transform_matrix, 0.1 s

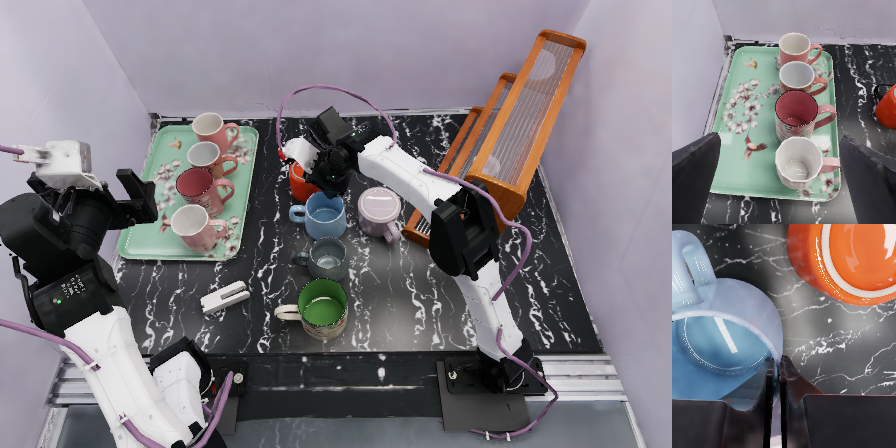R 406 37 97, 22 42 -88, 95 -28 11, 6. L 252 375 339, 99 4 -15, 4 -100 0, 87. Camera -126 17 852, 51 0 -86, -1 -100 -1
right matrix: 0.199 0.955 0.221 0.406 0.863 -0.277 0.422 0.037 0.464 0.106 -0.879 0.097; gripper: 0.006
left matrix: 0.152 0.040 0.988 0.252 0.010 -0.999 0.039 0.375 0.988 0.004 -0.153 0.339; gripper: 0.087

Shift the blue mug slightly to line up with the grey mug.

right matrix: 0.139 0.971 0.195 0.408 0.871 -0.214 0.442 0.036 0.471 0.109 -0.876 0.079; gripper: 0.000
left matrix: 0.154 0.039 0.987 0.252 0.011 -0.999 0.038 0.375 0.988 0.005 -0.154 0.339; gripper: 0.088
